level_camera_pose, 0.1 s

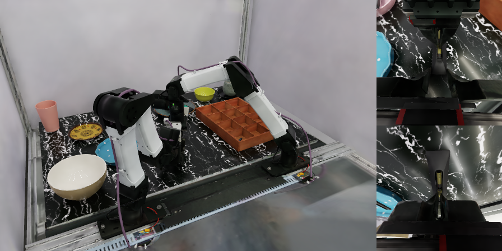R -46 669 993, 3 99 12, 99 -1 -14, 3. L -57 686 916, 13 47 88, 99 -1 -14, 44. Camera 705, 0 51 86, 100 0 0
R488667498503599512599499486003 L486671479513547588599499486044

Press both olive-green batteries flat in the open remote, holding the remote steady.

R489670497505599511599496487003 L486671479513547588599499486030
